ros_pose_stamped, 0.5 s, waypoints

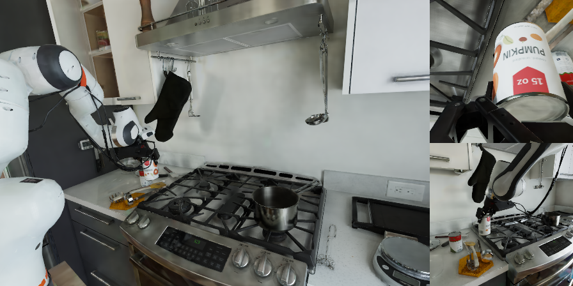R 602 391 195, 41 21 -89, -45 89 0, 75. Camera -3 -559 546, 75 61 -24, 62 -78 -7
pose: {position: {x: 0.6018, y: 0.3908, z: 0.1953}, orientation: {x: -0.226, y: 0.945, z: 0.054, w: 0.231}}
gripper: {position: 0.0746}

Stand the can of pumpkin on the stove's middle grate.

pose: {position: {x: 0.6376, y: 0.1555, z: 0.1864}, orientation: {x: -0.096, y: 0.967, z: 0.034, w: 0.235}}
gripper: {position: 0.0338}
